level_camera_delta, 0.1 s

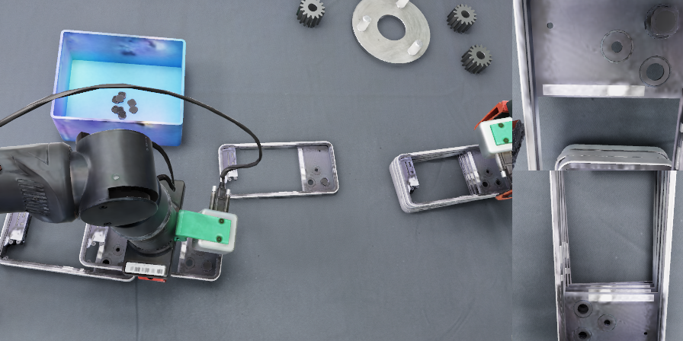R 438 602 249, -19 98 -4, -15 1 99, 93. L -7 638 129, 18 98 -2, -10 0 -99, 80. Camera 696, 16 93 33, 99 -17 0

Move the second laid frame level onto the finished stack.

R500500500500500500501 L465497498500501500488
